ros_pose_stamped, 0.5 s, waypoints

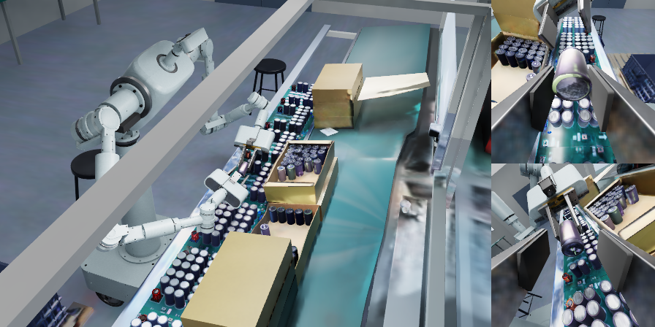R 387 -72 263, 1 98 -19, 88 -10 -47, 53. L 376 14 247, -1 -88 -47, -100 -1 2, 35. Camera 928 -1468 1339, -29 77 -56, 94 35 0
right_pose: {position: {x: 0.3867, y: -0.0717, z: 0.2630}, orientation: {x: -0.665, y: -0.390, z: -0.327, w: 0.547}}
right_gripper: {position: 0.0533}
left_pose: {position: {x: 0.3757, y: 0.0139, z: 0.2465}, orientation: {x: 0.612, y: -0.600, z: 0.359, w: 0.371}}
left_gripper: {position: 0.0345}

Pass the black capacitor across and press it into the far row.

right_pose: {position: {x: 0.3901, y: -0.0971, z: 0.2895}, orientation: {x: -0.783, y: -0.466, z: -0.220, w: 0.350}}
right_gripper: {position: 0.0417}
left_pose: {position: {x: 0.3784, y: 0.0391, z: 0.2756}, orientation: {x: 0.682, y: -0.677, z: 0.198, w: 0.195}}
left_gripper: {position: 0.0238}
